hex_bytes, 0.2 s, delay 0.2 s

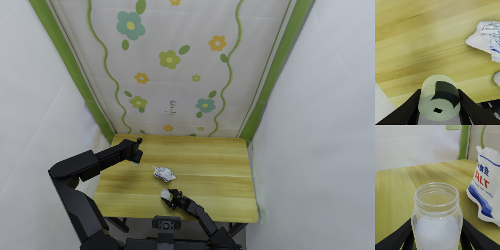R -125 1169 393, -87 10 47, 48 1 88, 52. L -304 1038 548, 0 100 0, 95 1 -32, 45. Camera 1219, 1 78 62, 100 -1 0

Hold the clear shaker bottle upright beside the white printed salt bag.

7E895375B7A87DC815E1983E89A7FE7E57FF912FFF
